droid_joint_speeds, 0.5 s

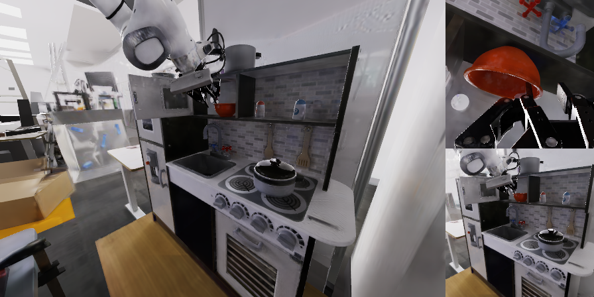R joints -4 11 7 -118 39 173 -64, 738 8 335, 72 14 -69, -37 90 -21, 36. Camera 281 -414 324, 75 60 -29, 62 -78 -1

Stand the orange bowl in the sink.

[0.01, 0.05, -0.01, 0.03, -0.03, 0.02, 0.03, 1.00]
